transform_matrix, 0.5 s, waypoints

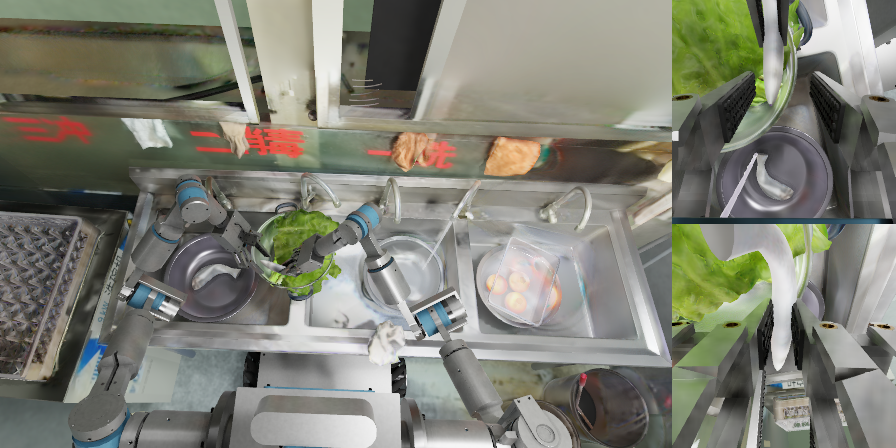R 428 127 161, 2 51 -86, -98 18 8, 13. L 435 191 192, -17 -34 -93, -96 25 9, 46. Camera 70 -18 1277, 42 0 -91, 3 -100 2
right matrix: -0.192 -0.981 0.020 0.428 -0.845 0.176 0.506 0.127 -0.500 0.080 -0.863 0.161; gripper: 0.013
left matrix: -0.202 -0.964 -0.170 0.435 -0.908 0.250 -0.337 0.191 0.368 0.086 -0.926 0.192; gripper: 0.046

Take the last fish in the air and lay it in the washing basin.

right matrix: -0.192 -0.981 0.020 0.428 -0.845 0.176 0.506 0.127 -0.500 0.080 -0.862 0.161; gripper: 0.008
left matrix: -0.214 -0.966 -0.148 0.440 -0.926 0.248 -0.286 0.177 0.312 0.076 -0.947 0.193; gripper: 0.048
